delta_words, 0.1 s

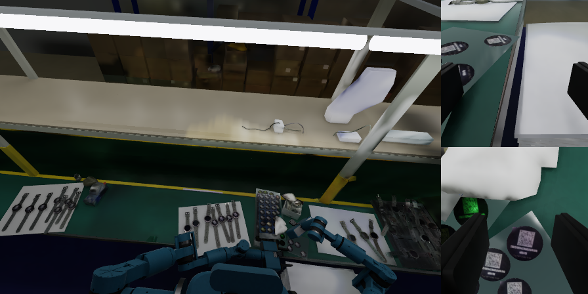R 453 1221 516, -16 96 25, 83 0 55, 41. L 414 1256 380, 96 27 1, 1 0 -100, 72. Camera 1272, 2 71 70, 100 -3 0

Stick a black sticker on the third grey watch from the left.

R right 12 down 15 near 5 tipaway 0 close 1 L right 0 tipaway 0
